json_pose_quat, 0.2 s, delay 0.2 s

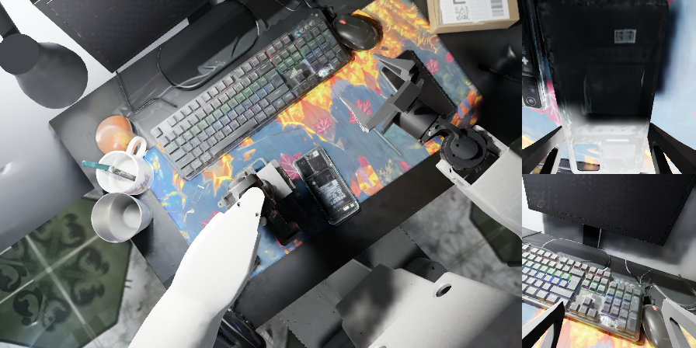R 431 -239 164, 97 12 -20, 16 -97 19, 89. L 404 20 53, 0 -16 -99, 9 98 -16, 73. Camera 387 44 904, 5 -5 -100, -67 -74 0
{"right": {"position": [0.431, -0.239, 0.164], "rotation": [0.021, 0.763, 0.123, 0.634], "gripper": 0.089}, "left": {"position": [0.404, 0.020, 0.053], "rotation": [0.005, 0.047, 0.996, -0.081], "gripper": 0.073}}

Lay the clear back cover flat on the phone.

{"right": {"position": [0.411, -0.216, 0.164], "rotation": [0.020, 0.681, 0.242, 0.691]}, "left": {"position": [0.396, 0.029, 0.072], "rotation": [0.000, 0.039, 0.982, -0.184], "gripper": 0.068}}
